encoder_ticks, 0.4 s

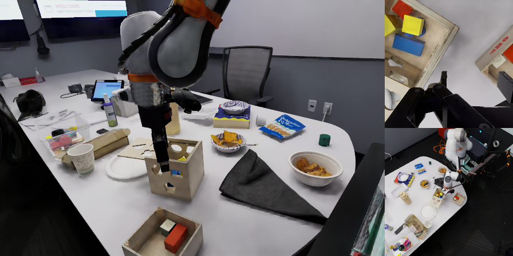R joints 12 26 19 -122 -14 146 -17, 485 294 168, -3 -2 -100, -84 54 1, 66. Camera 68 550 483, 68 -60 -42, -68 -73 -8
2188,2346,2259,659,1889,3707,1850,66

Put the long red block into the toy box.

2211,2351,2307,613,1827,3759,1725,66
